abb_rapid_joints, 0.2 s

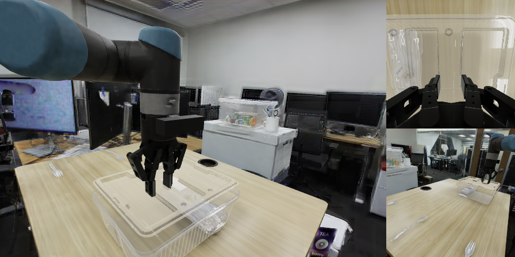R joints -234 -83 110 -117 -90 45, 403 -326 131, 0 0 -100, -99 15 0, 32. Camera 141 -596 340, 79 57 -22, 59 -80 5
MoveAbsJ [-234.0,-83.1,110.3,-117.2,-90.0,44.9], vmax, fine, tool0;
g_MoveTo 31.8;

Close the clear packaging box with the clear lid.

MoveAbsJ [-234.0,-82.9,111.0,-118.2,-89.9,44.9], vmax, fine, tool0;
g_MoveTo 0.2;
